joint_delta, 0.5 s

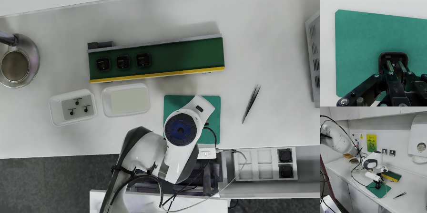R joints 11 4 -29 -132 3 135 -26, 488 -163 30, -1 -1 -100, -8 100 -1, 12. Camera 549 -210 917, -1 17 -99, 0 -99 -17

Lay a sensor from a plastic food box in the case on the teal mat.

R503486497489500502499488
